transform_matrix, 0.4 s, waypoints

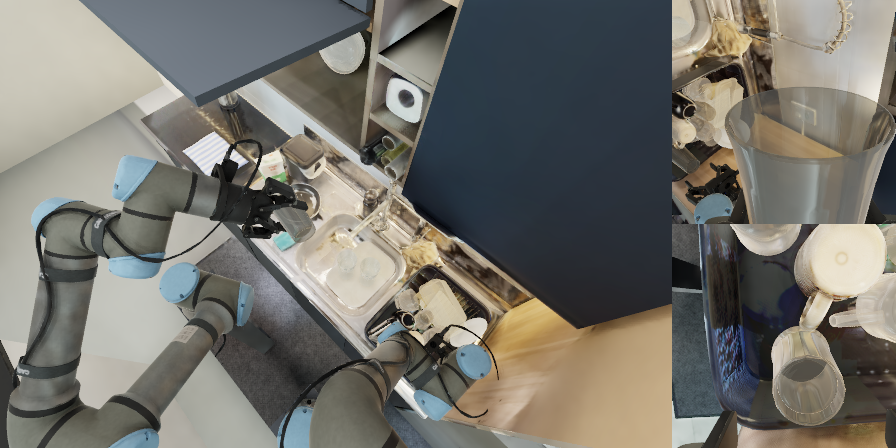R 388 -435 190, 0 1 -100, 100 -5 0, 88. L 291 40 704, 65 -49 -58, 64 -7 77, 61. Camera 114 -256 1300, 33 33 -88, 71 -70 0
right matrix: 0.053 0.999 -0.002 0.388 0.999 -0.053 0.005 -0.435 0.005 -0.002 -1.000 0.190; gripper: 0.088
left matrix: 0.411 0.640 0.650 0.291 0.872 -0.066 -0.486 0.040 -0.268 0.766 -0.584 0.704; gripper: 0.061

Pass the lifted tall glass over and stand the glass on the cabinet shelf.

right gripper: 0.087
left matrix: 0.479 0.441 0.759 0.383 0.869 -0.363 -0.337 0.124 0.127 0.821 -0.557 0.728; gripper: 0.021
